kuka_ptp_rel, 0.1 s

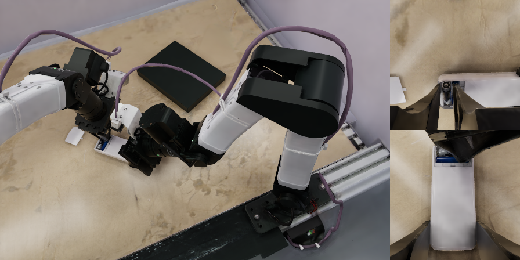R joints 50 96 28 36 2 -1, 263 -32 21, 59 59 -55, 72 -69 1, 54. L joints -39 122 91 -40 1 4, 342 26 31, 21 -20 -96, -69 -72 -1, 18. Camera -133 -23 731, 48 -20 -86, -41 -91 -1

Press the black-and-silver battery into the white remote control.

R: GRIP(12.6)
L: PTP_REL {A1 -0.07, A2 -0.40, A3 1.14, A4 -1.54, A5 -0.02, A6 -0.17}
L: GRIP(17.3)
